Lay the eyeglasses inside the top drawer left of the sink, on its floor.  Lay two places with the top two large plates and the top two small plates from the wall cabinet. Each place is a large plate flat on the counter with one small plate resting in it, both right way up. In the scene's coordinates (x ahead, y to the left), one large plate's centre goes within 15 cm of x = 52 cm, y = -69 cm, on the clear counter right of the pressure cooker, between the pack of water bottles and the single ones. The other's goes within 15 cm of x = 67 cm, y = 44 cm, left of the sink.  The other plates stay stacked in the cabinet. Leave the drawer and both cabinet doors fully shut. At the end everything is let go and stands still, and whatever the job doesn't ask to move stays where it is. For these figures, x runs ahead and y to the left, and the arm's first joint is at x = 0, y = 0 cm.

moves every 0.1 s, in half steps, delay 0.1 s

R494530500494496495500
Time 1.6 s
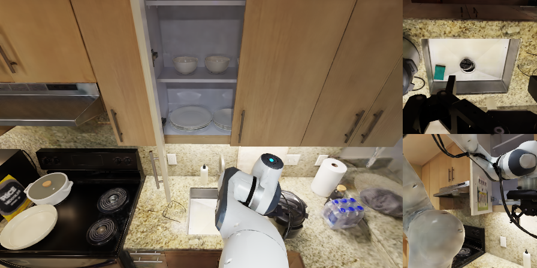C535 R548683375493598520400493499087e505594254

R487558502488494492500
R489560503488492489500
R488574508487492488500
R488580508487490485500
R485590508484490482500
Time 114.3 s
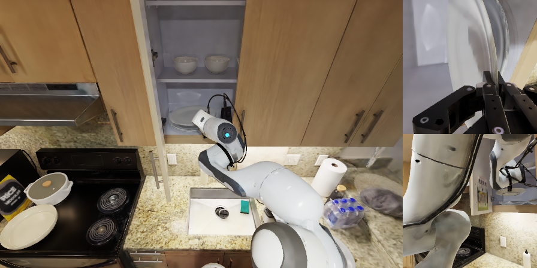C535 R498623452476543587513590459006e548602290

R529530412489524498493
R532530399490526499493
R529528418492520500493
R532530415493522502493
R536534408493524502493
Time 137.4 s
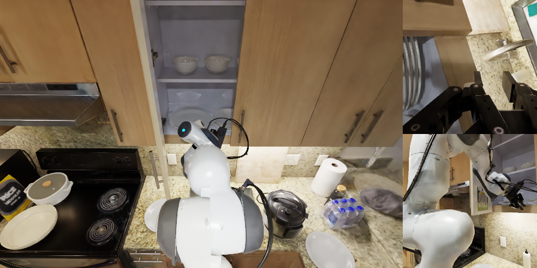C535 R518653459540568561466573441031e504592304

R480414528503498506500e497502506
R493460513e498502509
R503492506
R509506502493498496500
R511510502493498496500
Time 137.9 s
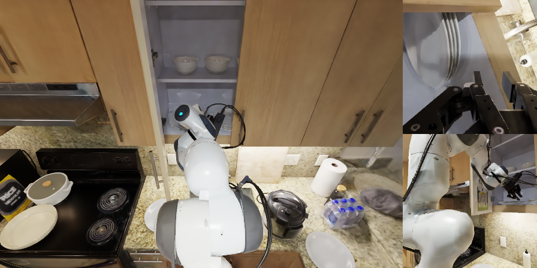C535 R514641463537567564463574444031e503592304

R511510502494498495500
R511508502494498495500
R509508502496498496500
R506504503
R503502503
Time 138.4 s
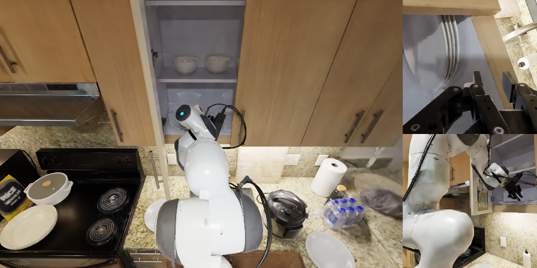C535 R515642462537568563465573442031e503592304

hold
hold
hold
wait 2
R511494526499508501500
R525488553496516502500
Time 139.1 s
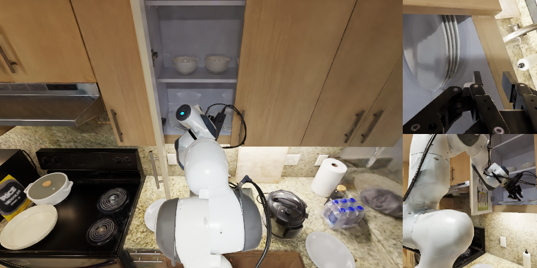C535 R516642463537569562465573441031e503593306

R522488553497516500500
R526486570497518500500
R530486582496520502500
R526486567499516501500
R531490567501510499500
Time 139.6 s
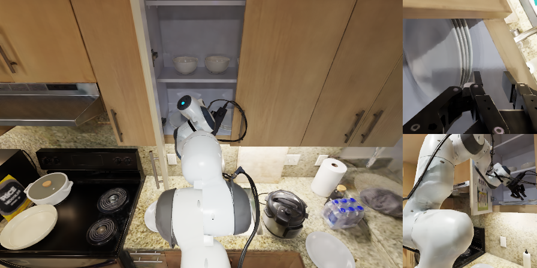C535 R520640472542572555456570443031e500597316

R535496562
R539498558
R541500553
R532504545
R524508539
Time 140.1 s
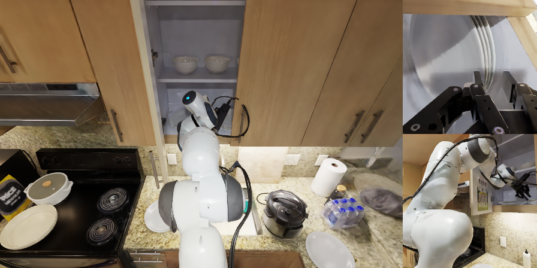C535 R527641481544571555455570444031e500602326

R515510530
R511512524
R508512518
R505514515
R503514511
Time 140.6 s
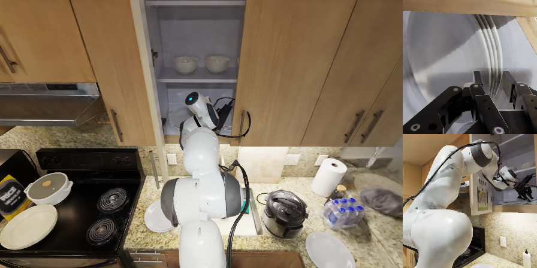C535 R529645484545572553455569444031e500604330

R503514511
R503516508
R503522506
R503522506
R503526503
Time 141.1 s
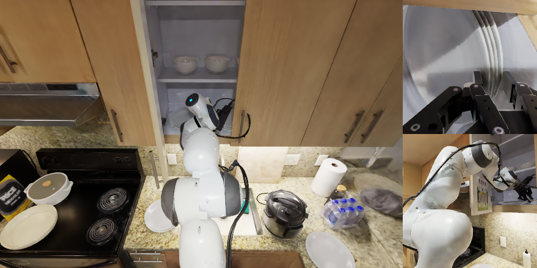C535 R529646485544572554456570444031e500605331

R503532500
R500530494
R497530489
R494528483
R494528483
